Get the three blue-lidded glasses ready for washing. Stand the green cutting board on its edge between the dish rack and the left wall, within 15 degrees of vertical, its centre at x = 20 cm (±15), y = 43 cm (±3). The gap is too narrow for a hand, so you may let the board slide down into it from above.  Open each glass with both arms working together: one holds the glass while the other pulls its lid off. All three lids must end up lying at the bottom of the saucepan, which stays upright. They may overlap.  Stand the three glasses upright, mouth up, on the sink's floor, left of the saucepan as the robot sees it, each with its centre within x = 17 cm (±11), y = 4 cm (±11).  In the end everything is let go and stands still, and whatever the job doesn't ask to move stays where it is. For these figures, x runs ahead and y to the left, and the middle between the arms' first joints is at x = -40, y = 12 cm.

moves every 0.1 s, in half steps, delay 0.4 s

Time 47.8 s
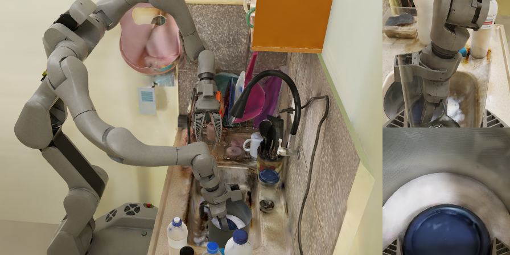C534 R543796507527596505515501401086e447688499 L523719550501564423400500498071e475599611

R502502496
R502502496
R502502496
R500502496
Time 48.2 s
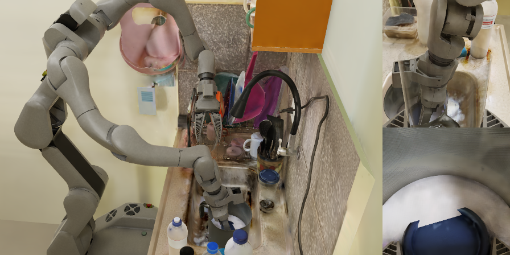C534 R545799508527596505514501401086e449688503 L523719550501564423400500498071e475599611

hold
hold
hold
hold
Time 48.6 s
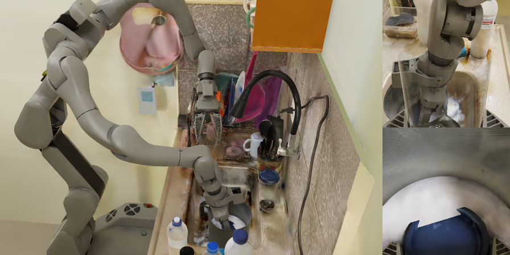C534 R545799508527596505514501401086e449688503 L523719550501564423400500498071e475599611

hold
R500500500500500500514
R500500500500500500514
R500500500500500500513
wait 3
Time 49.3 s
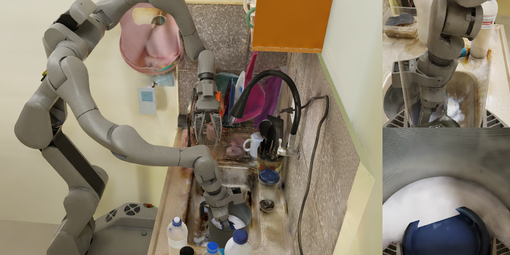C534 R545799508527596504514500401091e449688503 L523719550501564423400500498071e475599611

hold
R498470500502500496500
R494442499501500490500
R486416497503500486500
R476404498505500485500
R470394499506500483500
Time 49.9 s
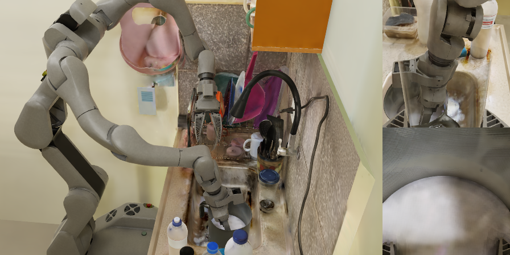C534 R545798507528596504515500401098e447688501 L523719550501564423400500498071e475599611

R464390501506500481500
R452390507510500481500
R447394513514500481500e398464425
R441400518518502480500e392452426
